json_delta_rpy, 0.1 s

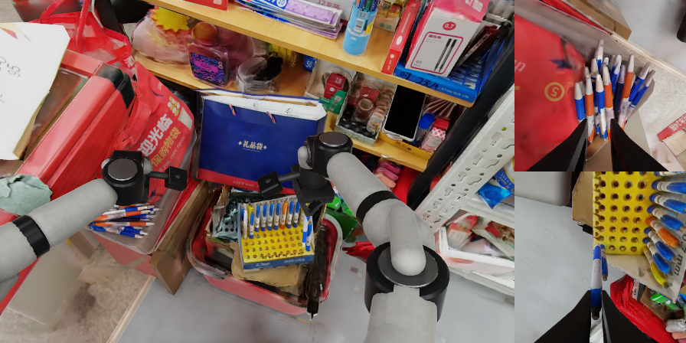R 485 -206 110, -33 -2 -94, 93 18 -33, 8. L 513 173 104, -1 17 -99, -100 -8 -1, 19. Camera 101 -82 970, 49 -1 -87, 1 -100 2

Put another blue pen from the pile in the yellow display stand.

{"right": {"rotation": {"roll": -0.2, "pitch": 0.1, "yaw": 0.0}, "grip": 0.02}, "left": {"position": {"x": 0.2, "y": -1.0, "z": -1.2}, "rotation": {"roll": -0.2, "pitch": 0.2, "yaw": -0.2}, "grip": 0.22}}
